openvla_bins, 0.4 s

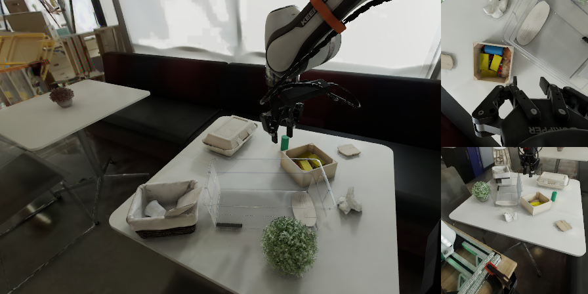R 189 -31 744, 13 85 51, -89 33 -31, 53. Camera 573, -7 -83 -56

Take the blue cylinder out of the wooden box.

194 149 151 118 146 135 155
